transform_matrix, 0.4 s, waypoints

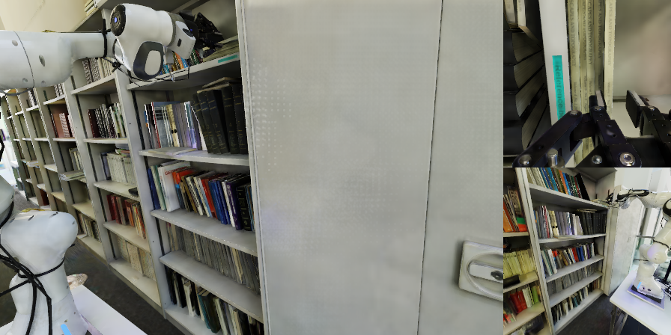R 583 -215 867, 100 -6 2, -2 -1 100, 29. Camera -116 -828 621, 78 58 -22, 58 -81 -9
matrix: 0.056 -0.018 0.998 0.583 0.998 -0.011 -0.056 -0.215 0.012 1.000 0.018 0.867; gripper: 0.029

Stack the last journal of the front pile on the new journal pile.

matrix: 0.061 0.003 0.998 0.522 0.998 -0.001 -0.061 -0.074 0.001 1.000 -0.003 0.794
